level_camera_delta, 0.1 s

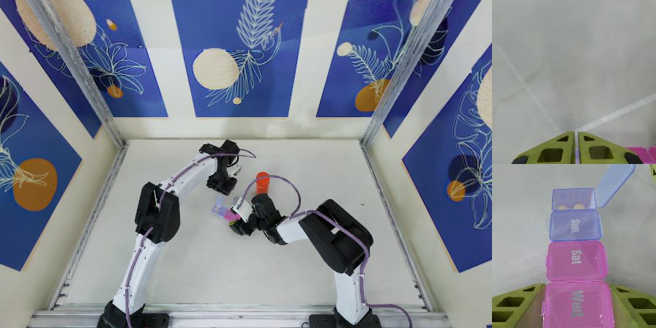R -50 842 417, -71 58 39, 48 0 88, 40. L -93 808 514, 4 99 10, 88 1 -47, 0. Camera 860, -1 78 63, 100 1 0

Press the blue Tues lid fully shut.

R501503499500499499495 L499498497500500499500
